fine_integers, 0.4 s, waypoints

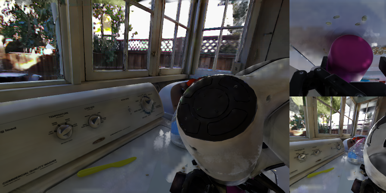R 455 315 31, 12 -69 -71, 99 15 1, 88. Camera 347 679 313, 78 -57 -26, -57 -82 7
45456,31474,3139,16092,18693,-6439,8840

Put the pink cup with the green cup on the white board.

45290,30369,7639,19313,22545,-2027,8801
